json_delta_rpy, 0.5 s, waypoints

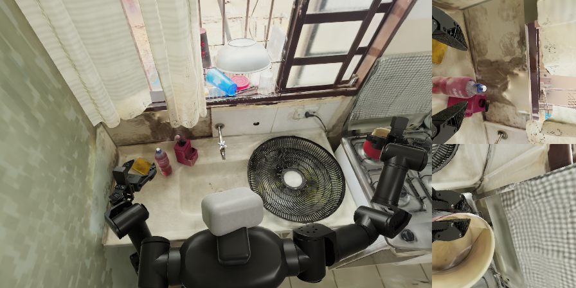R 536 -751 223, 72 -23 -65, -31 -95 -1, 7. L 482 350 241, 93 -23 -28, -24 -97 1, 92. Camera -116 37 1213, 56 -2 -83, -7 -100 -2

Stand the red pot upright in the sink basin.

{"right": {"position": {"x": -54.3, "y": -2.8, "z": 38.9}, "rotation": {"roll": -0.5, "pitch": -0.4, "yaw": -0.1}, "grip": 0.00}}
